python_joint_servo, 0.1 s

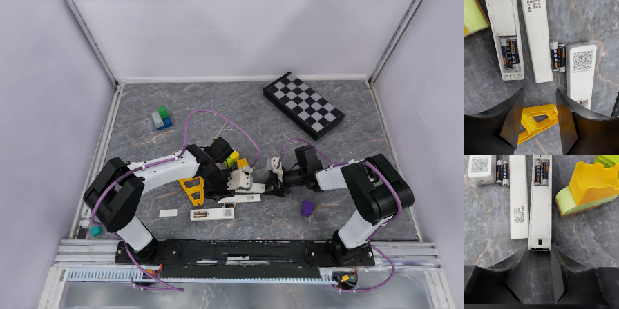R joints 22 96 28 15 -56 -47, 224 -80 23, 1 89 -45, 100 -2 -1, 29. L joints -44 94 56 -40 18 48, 194 79 50, -8 -37 -92, -100 8 5, 42. Camera -161 7 953, 49 3 -87, 1 -100 -3
right.servo_j([0.376, 1.678, 0.490, 0.256, -0.973, -0.814])
right.gripper.move(0.029)
left.servo_j([-0.761, 1.632, 0.973, -0.696, 0.317, 0.842])
left.gripper.move(0.042)

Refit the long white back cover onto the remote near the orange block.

right.gripper.move(0.019)
left.servo_j([-0.771, 1.645, 0.956, -0.650, 0.265, 0.818])
